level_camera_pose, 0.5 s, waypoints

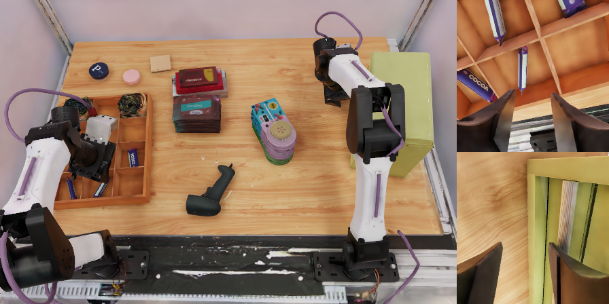R 328 883 654, 54 79 30, 84 -50 -19, 50. L -362 841 401, 8 95 29, 95 2 -31, 39. Camera 936, -3 88 48, 100 3 0
R582721414554579530584450481050 L409710350508595529595502469039

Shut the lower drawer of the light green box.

R582720414553579531585450480050 L405711350511594532593501464039
